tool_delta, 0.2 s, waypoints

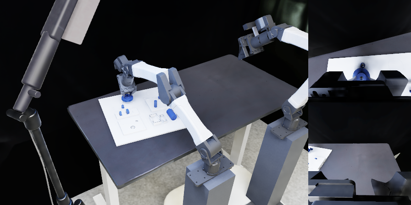R 472 651 1312, -41 64 65, 84 0 54, 74. L -144 834 1226, -19 79 58, 95 0 31, 29. Camera 886, 0 58 81, 100 0 0

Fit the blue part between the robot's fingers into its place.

R500500500500500500500 L497500504500499500471
